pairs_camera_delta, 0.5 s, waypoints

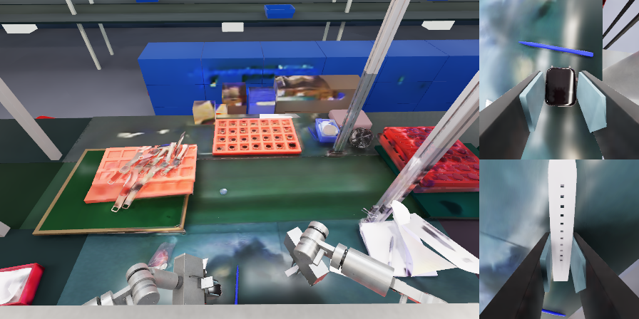R 204 378 798, 0 69 73, 44 65 -62, 17. L -87 419 735, 56 50 66, 15 72 -68, 34. Base. Camera 876, 0 -69 -73

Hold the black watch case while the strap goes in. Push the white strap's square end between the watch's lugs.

R: position x=-7 y=+6 z=-5 rotation rx=+0.1 ry=+2.4 rz=+2.4 grip=-6 | L: position x=+26 y=-1 z=+2 rotation rx=+0.2 ry=+0.9 rz=+0.7 grip=-7 | base forward=+0 left=+0 turn_left=+0.0
